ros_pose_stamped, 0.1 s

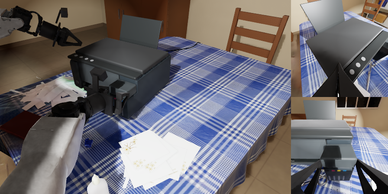R 562 -41 120, 96 23 -17, 24 -97 1, 80. L 595 245 210, 77 -40 -50, -48 -88 -4, 0. Camera 225 -521 504, 57 59 -57, 72 -70 0
right_pose: {position: {x: 0.5617, y: -0.0407, z: 0.1197}, orientation: {x: -0.759, y: -0.094, z: -0.640, w: 0.073}}
right_gripper: {position: 0.0796}
left_pose: {position: {x: 0.5950, y: 0.2452, z: 0.2099}, orientation: {x: 0.837, y: -0.224, z: 0.487, w: 0.107}}
left_gripper: {position: 0.0000}

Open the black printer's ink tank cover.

right_pose: {position: {x: 0.5601, y: -0.0415, z: 0.1342}, orientation: {x: -0.776, y: -0.095, z: -0.619, w: 0.071}}
right_gripper: {position: 0.0781}
left_pose: {position: {x: 0.5701, y: 0.2162, z: 0.2024}, orientation: {x: 0.821, y: -0.284, z: 0.492, w: 0.057}}
